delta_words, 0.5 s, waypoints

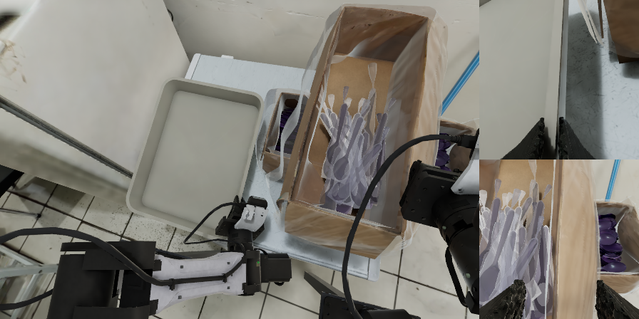R 239 374 101, 24 68 70, 95 -3 -30, 50. L -81 633 114, -9 43 90, 87 47 -13, 11. Camera 745, -11 94 34, 99 12 0

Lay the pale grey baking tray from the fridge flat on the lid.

R right 0 tipaway 1 close 1 L left 32 down 38 away 24 tipaway 1 cw 2 tipleft 6 close 11
